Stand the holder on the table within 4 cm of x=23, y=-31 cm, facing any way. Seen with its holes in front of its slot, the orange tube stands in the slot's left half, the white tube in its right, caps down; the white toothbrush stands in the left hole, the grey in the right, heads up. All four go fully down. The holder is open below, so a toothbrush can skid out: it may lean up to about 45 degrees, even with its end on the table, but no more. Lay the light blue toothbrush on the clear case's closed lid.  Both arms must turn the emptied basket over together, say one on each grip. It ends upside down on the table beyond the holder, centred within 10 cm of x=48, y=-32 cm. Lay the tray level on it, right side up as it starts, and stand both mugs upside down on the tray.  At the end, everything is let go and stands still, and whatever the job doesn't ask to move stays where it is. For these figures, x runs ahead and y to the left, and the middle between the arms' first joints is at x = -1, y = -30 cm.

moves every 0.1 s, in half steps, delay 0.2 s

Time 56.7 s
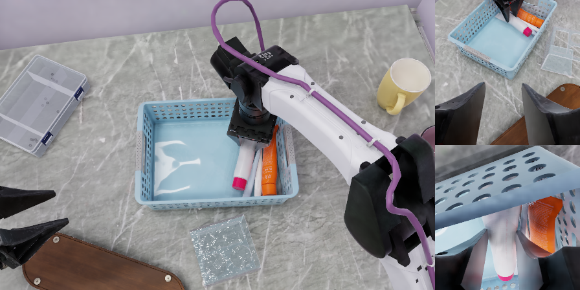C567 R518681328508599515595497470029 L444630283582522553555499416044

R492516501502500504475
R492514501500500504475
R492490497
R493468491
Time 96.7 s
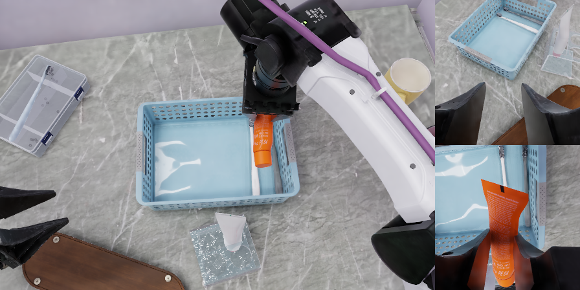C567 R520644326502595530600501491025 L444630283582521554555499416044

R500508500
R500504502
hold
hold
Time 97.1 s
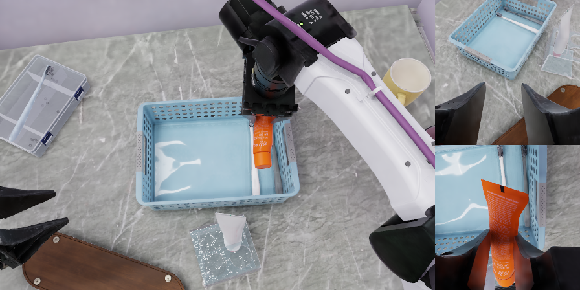C567 R520645326503596529600500491025 L444630283582521554555499416044

hold
hold
hold
R468474496516498498490
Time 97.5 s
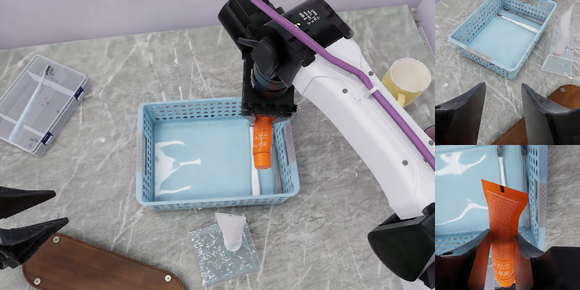C567 R520646326503596528600499491025 L444630283582521554555499417044

R434452492531496498490
R415438488543494497490
R399426484553492498490
R425440491544496499490
R447440490548500502490
R461440487554504503490
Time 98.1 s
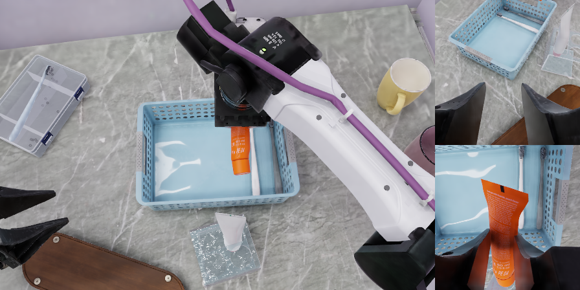C567 R508642322504591541600497499025 L444630283582521554555499417044

R467442474562502503490
R456430466569498508490
R446428463575496513490
R445428469575498513490
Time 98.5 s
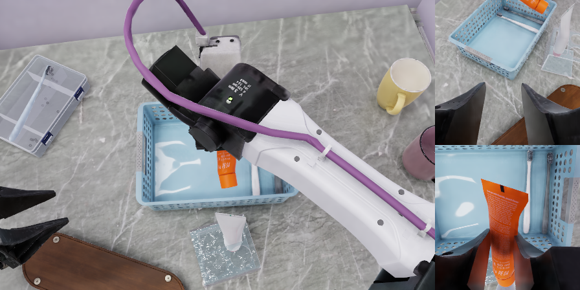C567 R503643316507583555599490502025 L444630283582521554555499417044

R451434474575500513490
R455436474573500513490
R459438469573500513490
R460430465573498513490
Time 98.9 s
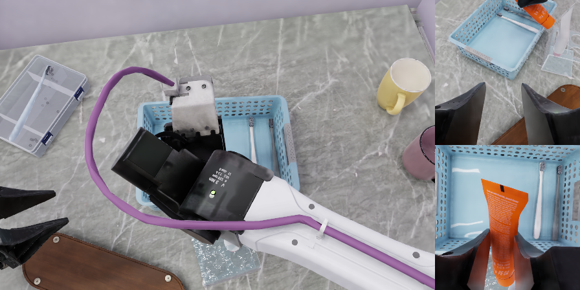C567 R494642306501563577599488509025 L444630283582521554555499417044

R469424460573498515490
R478422451573500515490
R497420441571500517490
R507418438564502518490
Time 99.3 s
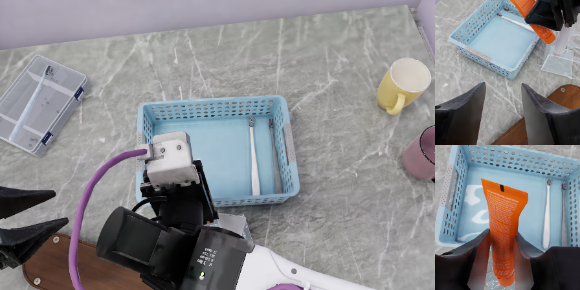C567 R488643298495544590598484513025 L444630283582521554555499417044

R514418449554506519490
R517422460546508522490
R520434466538508521490
R524448467530508520490
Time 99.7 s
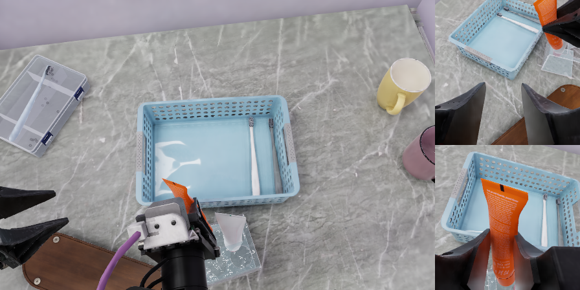C567 R488641288489520597596479515025 L444630283582521554555499417044

R520450470524508519490
R515456480516506520490
R511472489510506517490
R511492493505504511490
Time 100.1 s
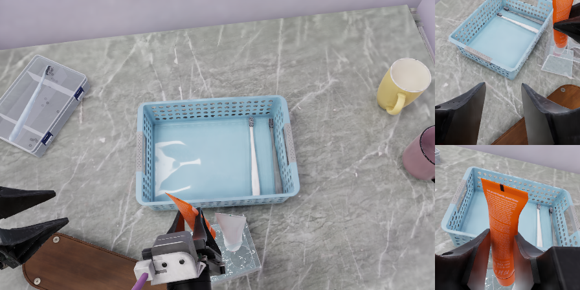C567 R490638284489506599597479512025 L444630283582521554555499417044

R509504493503504506490
R507514493
R505518493
R505514493
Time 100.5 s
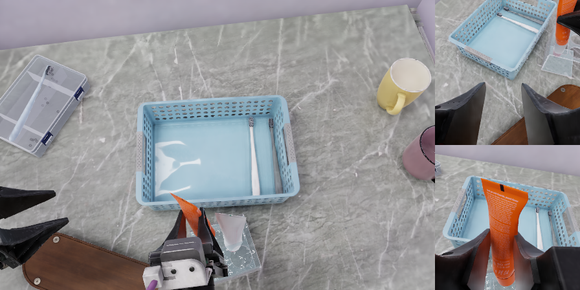C567 R491636283491502600598484510025 L444630283582521554555499417044

R503504492
R503500492
R503500492
R501500492
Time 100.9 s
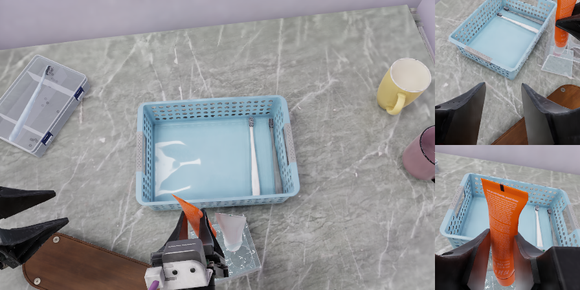C567 R491638283491502600598483509025 L444630283582521554555499417044

R503500492
R501500492
R501500494
hold
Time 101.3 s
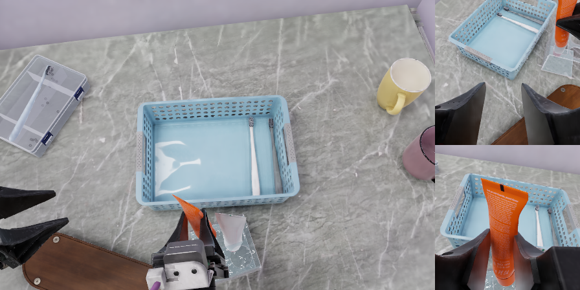C567 R491638283491502600598484509025 L444630283582521554555499417044

hold
hold
hold
R500506498
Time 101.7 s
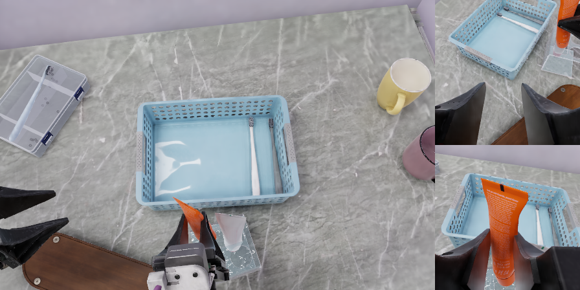C567 R491638282491502600598485509025 L444630283582521554555499417044

R500512496500500496490
R500514496
R498518496
R500520496
R502520496
R502516496
